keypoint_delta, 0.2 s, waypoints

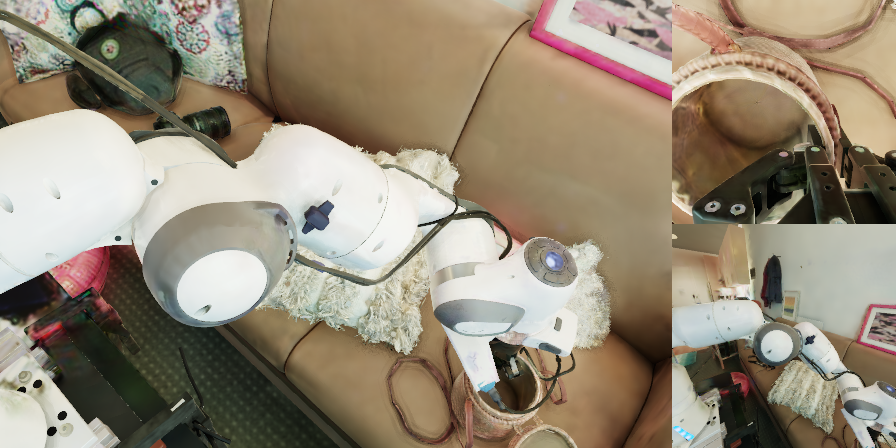R 263 898 360, 0 100 5, -34 -5 94, 13. Camera 995, 0 81 58, 100 0 0

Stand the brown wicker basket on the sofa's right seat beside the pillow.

R501502501494499513503500488
